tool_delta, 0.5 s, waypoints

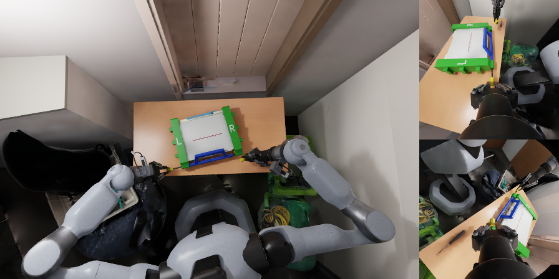R 155 1278 89, -59 81 -2, -70 -49 51, 19. L -196 1313 37, 50 86 12, 24 0 -97, 14. Camera 1363, 0 99 14, 100 0 0

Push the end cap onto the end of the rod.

R450485479507510567481 L500500500500500500486
